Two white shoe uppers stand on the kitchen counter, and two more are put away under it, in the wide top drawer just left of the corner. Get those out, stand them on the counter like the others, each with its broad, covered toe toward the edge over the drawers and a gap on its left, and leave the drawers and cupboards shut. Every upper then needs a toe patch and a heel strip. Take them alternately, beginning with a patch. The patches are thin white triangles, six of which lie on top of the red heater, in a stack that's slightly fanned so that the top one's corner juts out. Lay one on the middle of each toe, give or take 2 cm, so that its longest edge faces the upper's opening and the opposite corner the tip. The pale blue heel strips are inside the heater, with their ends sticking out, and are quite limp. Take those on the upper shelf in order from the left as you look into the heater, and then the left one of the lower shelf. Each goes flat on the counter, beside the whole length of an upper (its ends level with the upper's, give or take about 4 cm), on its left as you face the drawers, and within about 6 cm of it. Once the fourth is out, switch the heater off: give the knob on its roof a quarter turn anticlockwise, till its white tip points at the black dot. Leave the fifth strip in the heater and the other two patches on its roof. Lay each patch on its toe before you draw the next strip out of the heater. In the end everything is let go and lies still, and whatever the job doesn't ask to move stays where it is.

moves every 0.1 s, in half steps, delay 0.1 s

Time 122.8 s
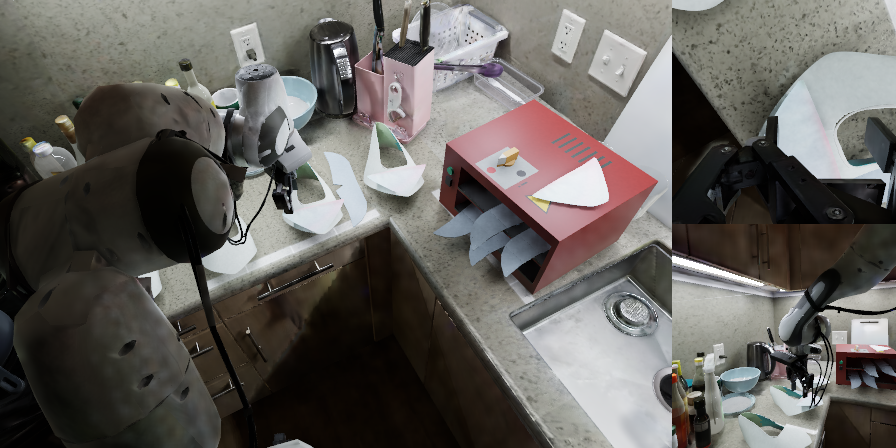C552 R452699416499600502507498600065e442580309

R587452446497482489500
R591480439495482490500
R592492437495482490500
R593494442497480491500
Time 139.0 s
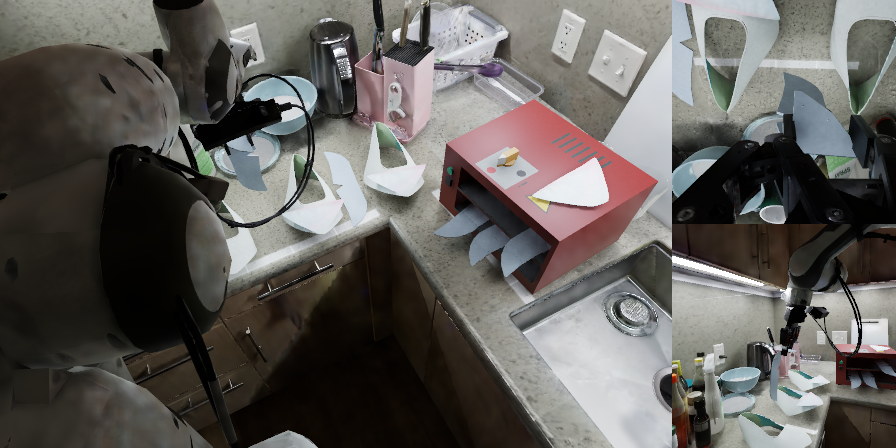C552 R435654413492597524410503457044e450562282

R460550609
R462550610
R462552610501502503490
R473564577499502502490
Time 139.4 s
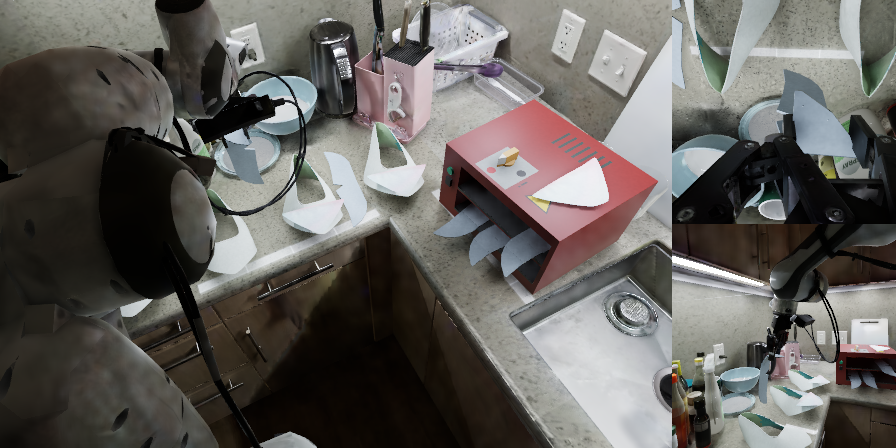C552 R429661426492596525410504457044e443569294

R483574545496500501490
R498578506493500502490
R507576479493500502490
R514572458493502502490
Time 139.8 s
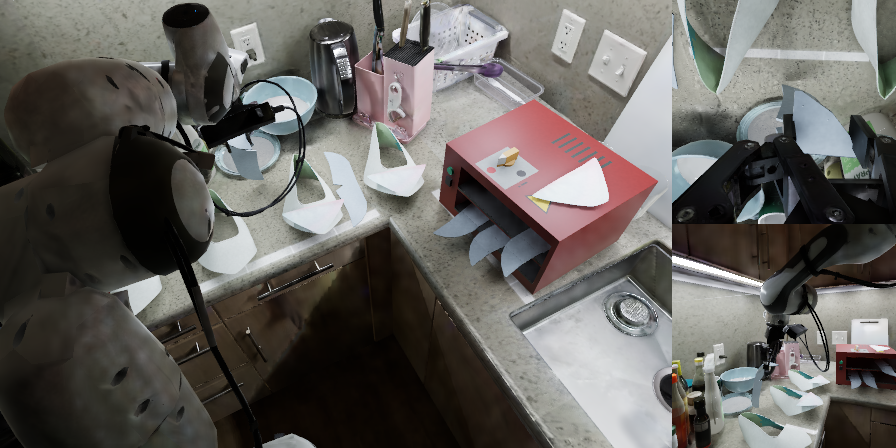C552 R428671431494597523410505456044e440574302

R514570444492502504490
R515568433492502504490
R514564425492500504490
R513562420492500504490
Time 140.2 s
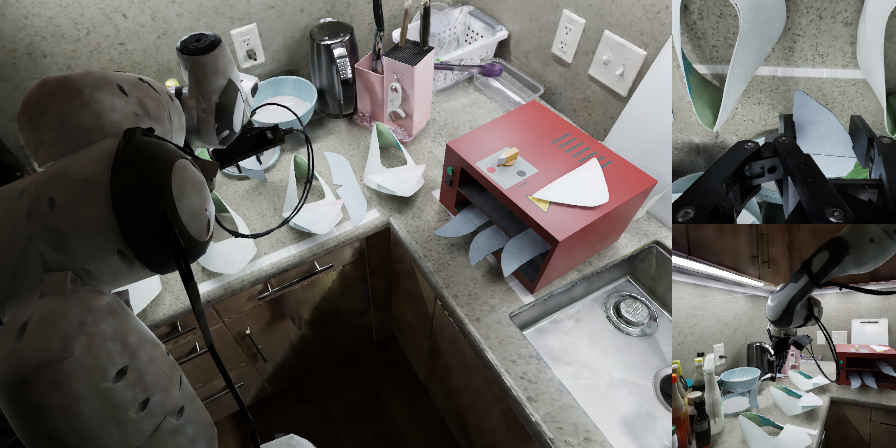C552 R432682425496598520410505457043e440574302

R512560418492500504490
R511562420492502504490
R511564420492502504490
R510566423492502504490
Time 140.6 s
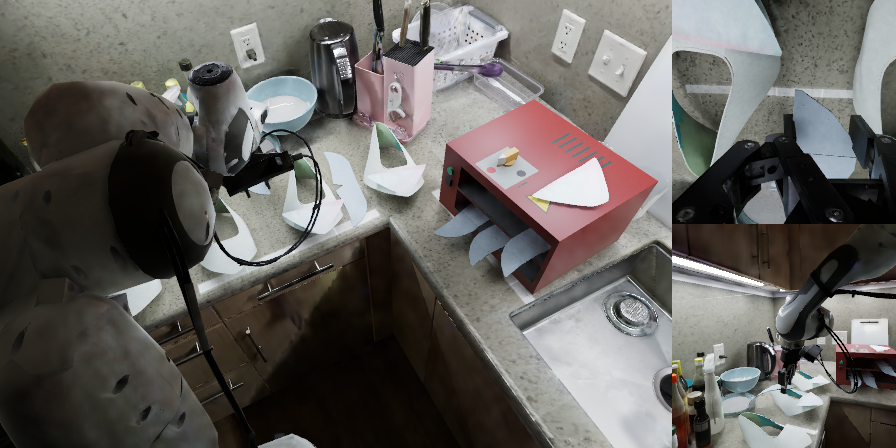C552 R436692415497599516410504456043e441573300

R511568428494502504490
R509572434494502504490
R508574435495502503490
R504552455
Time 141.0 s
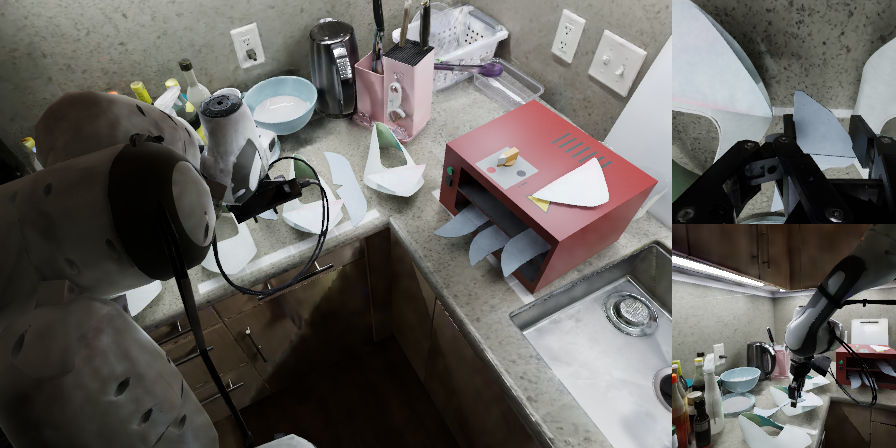C552 R439702405497599513410503456043e441572299

R504552463495502503490
R503550472495502503490
R504554474495502503490
R502546482
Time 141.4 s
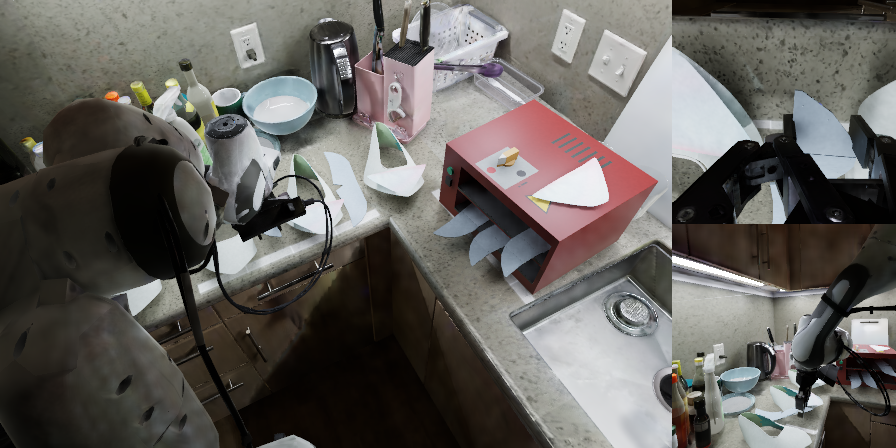C552 R440709398498599511410503456043e441573300

R501542485
R499538489
R499536491
R499534491497504503490
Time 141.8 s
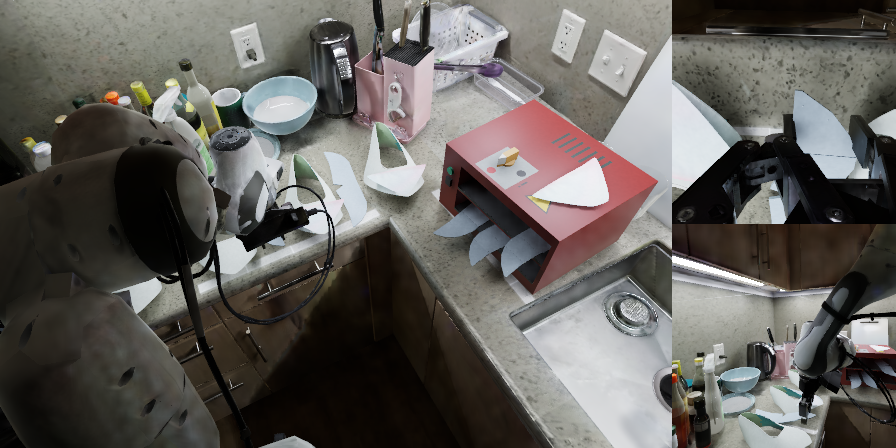C552 R441714396499600510411503455043e440574301

R499532491
R498530493
R498530493
R498530493
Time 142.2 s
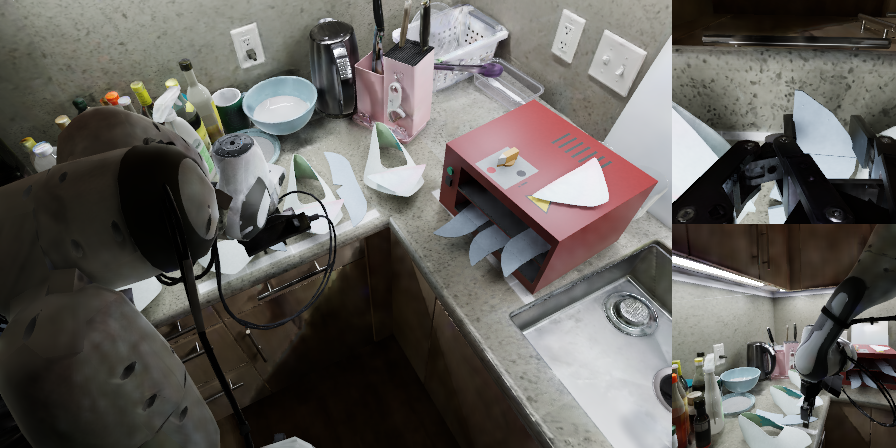C552 R442717394499600509410503456043e440575302

R497524495
R497520497
R496514499
R496512501
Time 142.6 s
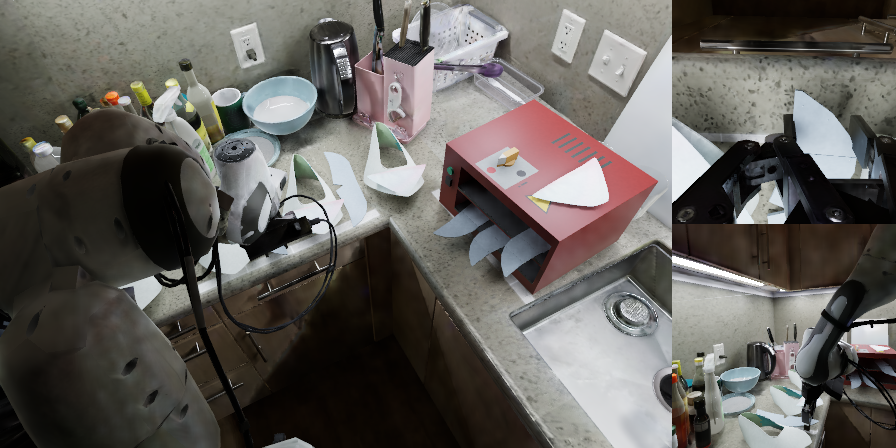C552 R442718394499600509410503456043e440575303

R496512501
R496512501
R496512501
R497508501
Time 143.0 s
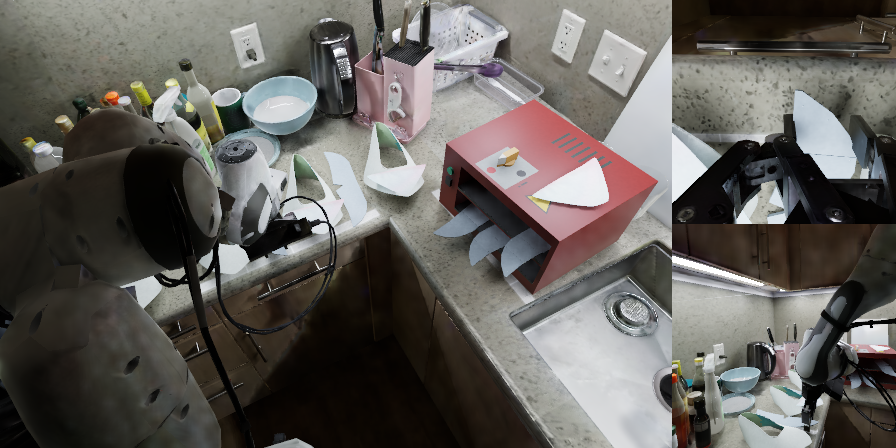C552 R442719394498600509410502456043e440576303

R497504501
hold
R499498504
R499498504
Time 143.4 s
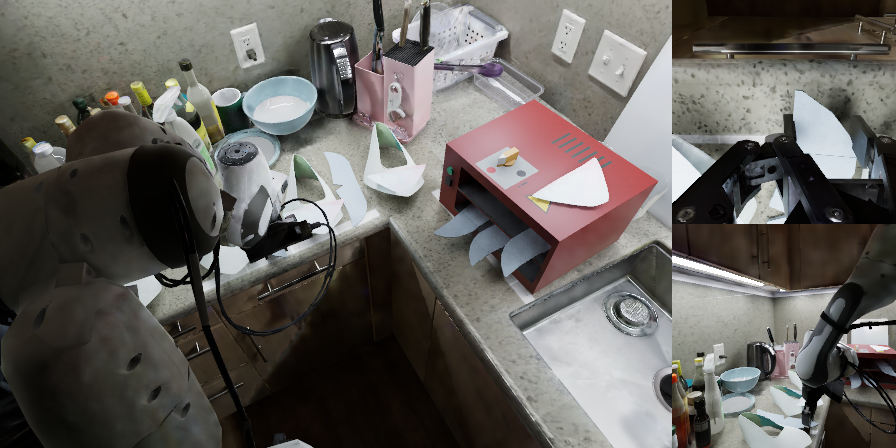C552 R441720393497600509410501457043e440576304

R499498504
hold
hold
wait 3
R500502500498500499514
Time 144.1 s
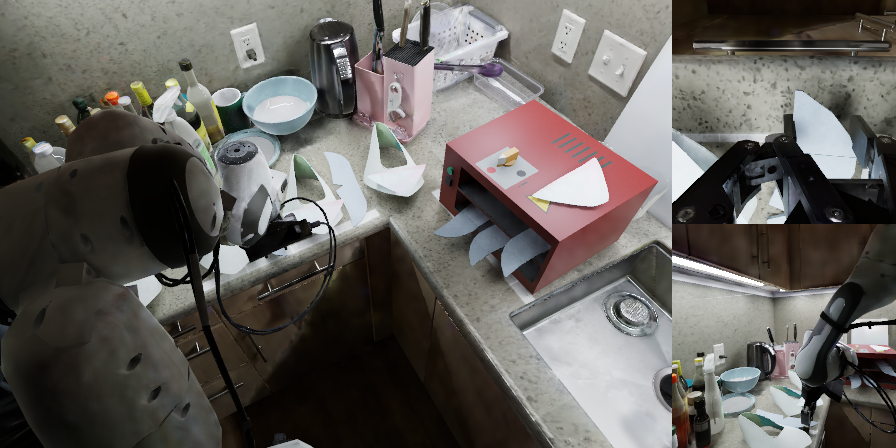C552 R441720394497600509410501457043e440576304

R501502498498500499511
R501502498498500499511
R501500498498500499505
hold
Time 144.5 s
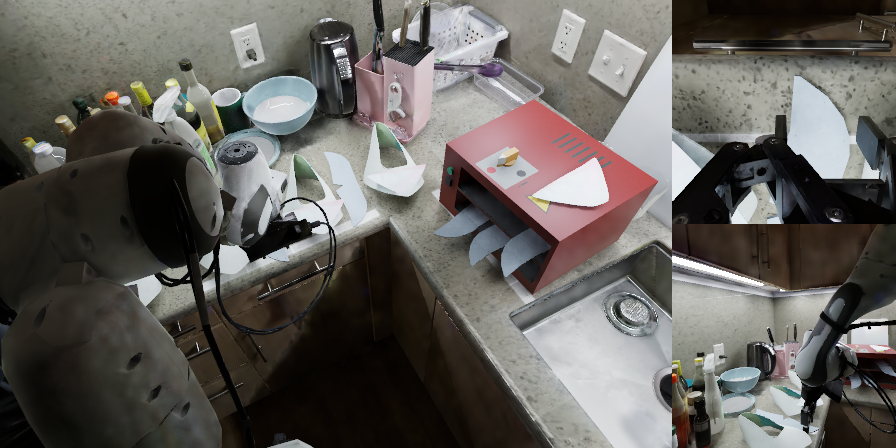C552 R441720394497600509410501457054e440576304

hold
hold
hold
hold
hold
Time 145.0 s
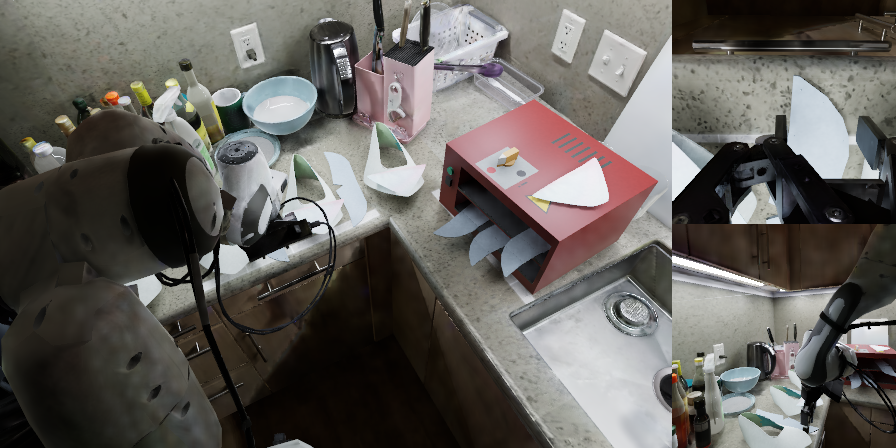C552 R441720394497600508410501457054e440576304

hold
R503466497
R504434495
R514396490
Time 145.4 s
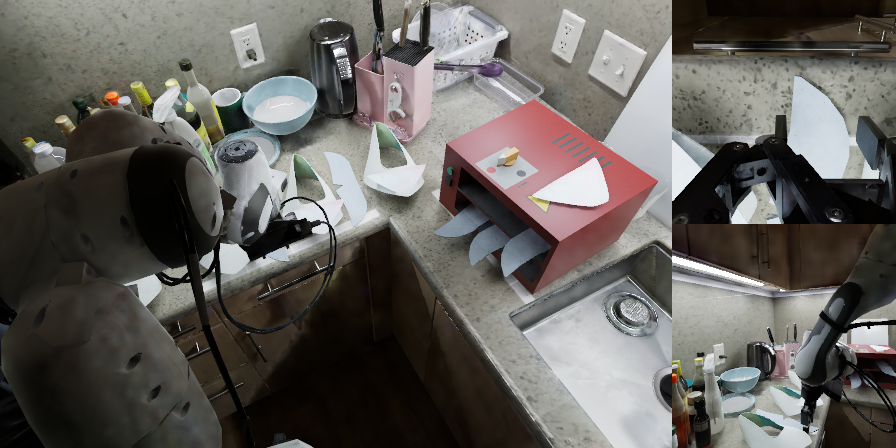C552 R442719394498600508410501457054e441576303

R520368483499504502500
R543374478499518504500
R564392472499532504500
R579422469499538504500
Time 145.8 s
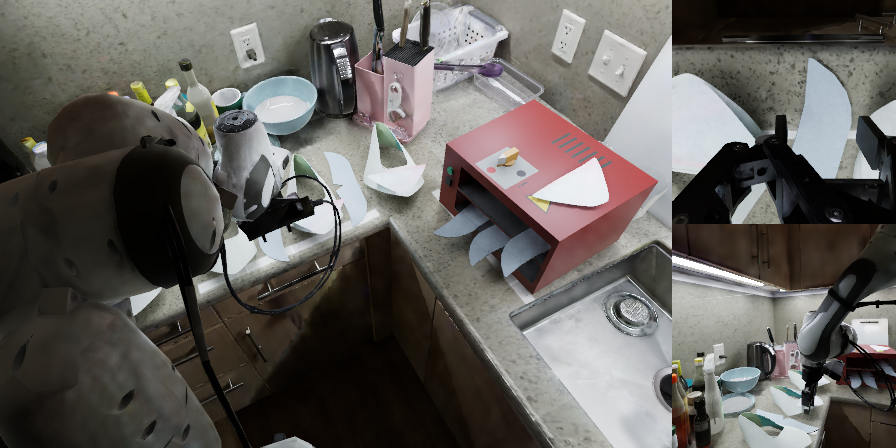C552 R446703395498600508408501460054e444570296

R584444468499540502500
R558468470499528502500
R555472474499528502500
R559470475499530502500
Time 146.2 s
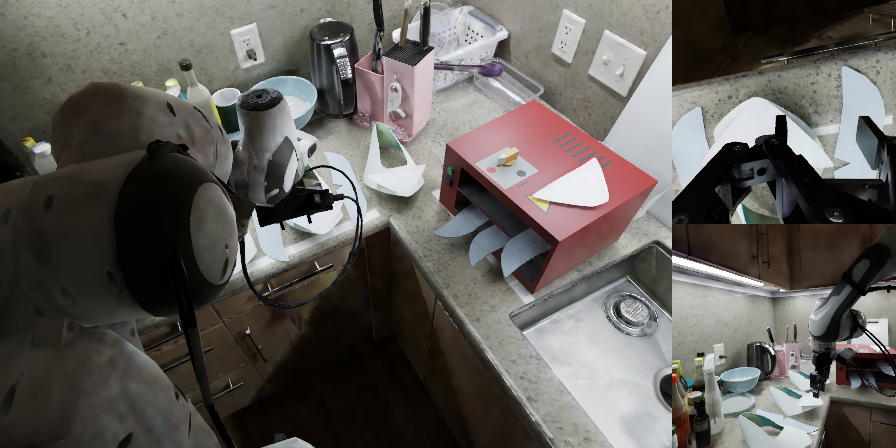C552 R459695394499600508403501477054e449566291

R547474479499524502500
R556468478499528502500
R563464481499532504500
R548470482499524502500
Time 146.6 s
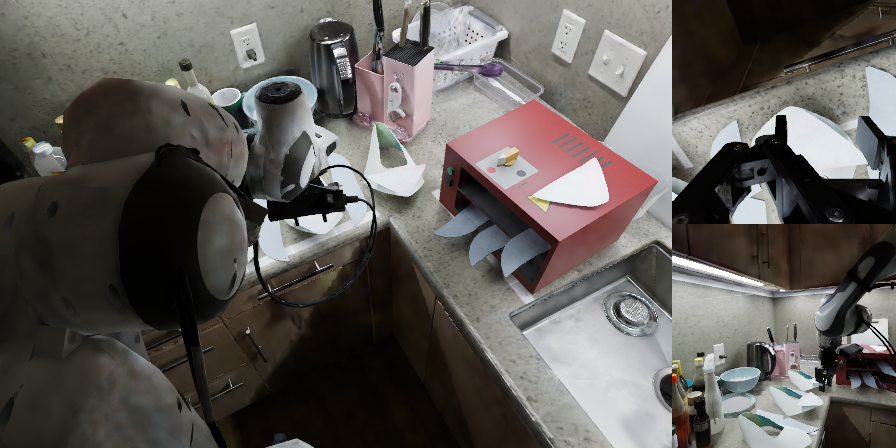C552 R468692393500600507400500491054e451565289

R556466484499526502500
R563462487499530502500
R548468488499524502500
R556464489499528502500
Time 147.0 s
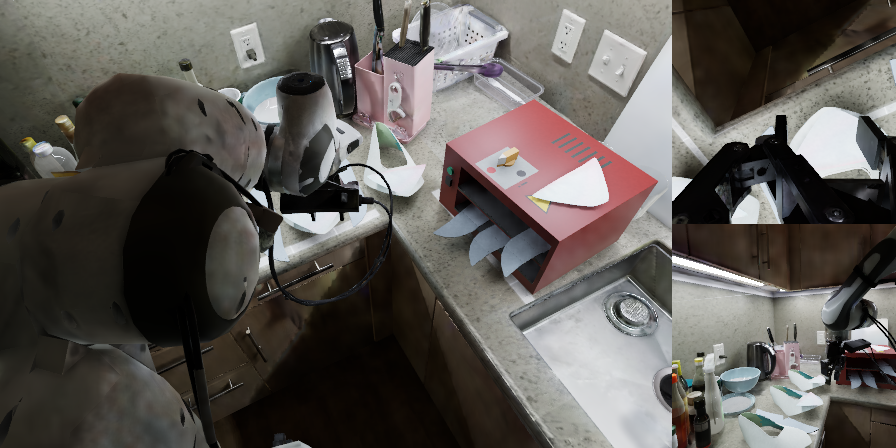C552 R477688391500600507400500505054e454564287

R563462489497530501500
R549470491497524501500
R557466491499526502500
R564464491499530502500
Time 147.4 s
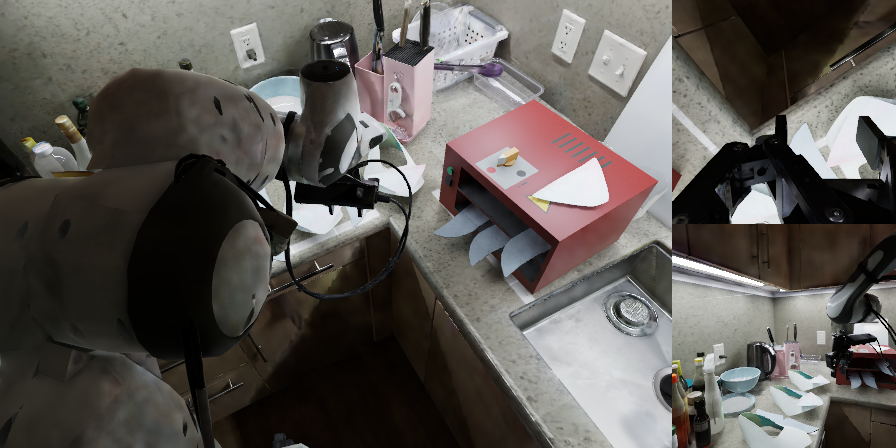C552 R487684391500600506402499518054e456563286

R549470493499524502500
R555466493499528502500
R561464493499530502500
R549470493499524502500
